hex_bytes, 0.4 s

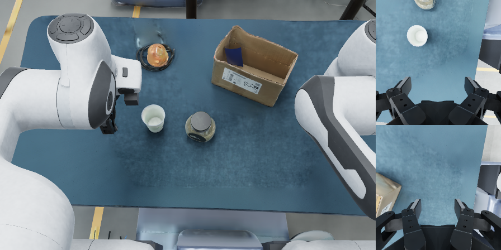R 304 753 317, 1 100 -1, 3 -1 -100, 53. L -188 743 333, -2 100 2, 4 2 -100, 85. Camera 1041, -1 93 37, 100 1 0

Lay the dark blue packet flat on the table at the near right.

72562F8828707E37E3A548A15F490B7F880A6FD004
